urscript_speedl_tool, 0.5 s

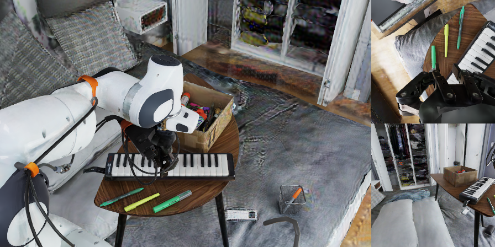R -68 843 793, -7 100 -4, -52 0 86, 36. Camera 980, 0 65 76, 100 0 0

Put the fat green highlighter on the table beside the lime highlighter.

speedl(in_tool([-0.001, 0.001, 0.000, 0.00, 0.00, 0.00]), a=5)
rq_move(149)
